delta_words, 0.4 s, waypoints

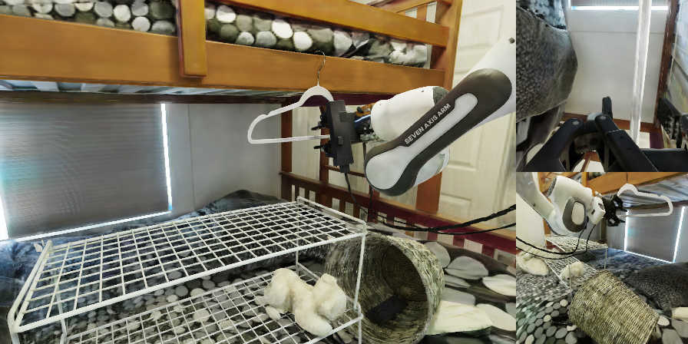R 166 81 814, -50 25 83, -13 -97 22, 48. Camera 593, 0 21 98, 100 1 0

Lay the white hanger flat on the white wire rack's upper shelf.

R left 2 up 2 away 7 tipaway 0 open 1
